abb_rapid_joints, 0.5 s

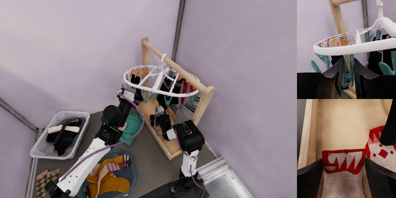R joints -2 107 39 52 -4 -2, 471 -317 59, 96 2 -29, 3 -100 1, 71. L joints -52 115 117 17 -9 16, 410 -156 468, 70 -64 32, -61 -77 -20, 17. Camera -59 -41 916, 63 -26 -73, -38 -92 0
T_ROB_R: MoveAbsJ [-2.3,106.6,39.3,51.6,-4.0,-2.5], vmax, fine, tool0;
T_ROB_R: g_MoveTo 71.0;
T_ROB_L: MoveAbsJ [-52.5,115.0,117.5,17.0,-8.9,15.7], vmax, fine, tool0;
T_ROB_L: g_MoveTo 17.2;

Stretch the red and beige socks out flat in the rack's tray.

T_ROB_R: MoveAbsJ [-1.4,95.6,39.1,41.0,-1.0,-1.2], vmax, fine, tool0;
T_ROB_R: g_MoveTo 66.3;
T_ROB_L: g_MoveTo 11.7;
